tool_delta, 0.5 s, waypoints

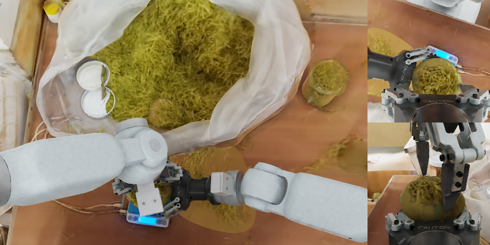R -94 1165 191, -90 43 6, 7 0 100, 84. L -75 1105 190, 0 100 0, -97 0 -25, 101. Camera 1250, 0 96 29, 100 0 0

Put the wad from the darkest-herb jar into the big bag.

R496500501500499500489 L501501512500500500498
